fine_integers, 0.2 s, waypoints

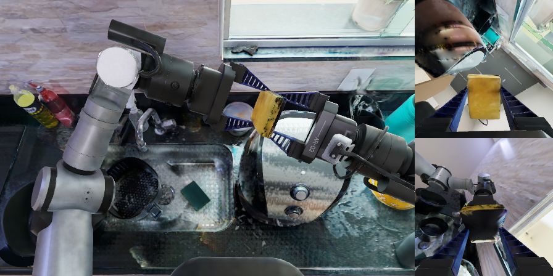R 413 -111 592, 37 93 8, 67 -32 67, 66. L 439 -99 571, -6 -92 -38, 67 -33 67, 70. Camera 139 -2 1027, 45 2 -89, 0 -100 -3
41286,-11082,59249,-11046,-15862,-20382,6565,43924,-9888,57107,18859,6739,-5371,7032

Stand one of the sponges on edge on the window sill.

41268,-11065,59271,-11032,-15838,-20377,2518,44027,-9879,57109,18874,6737,-5364,10304
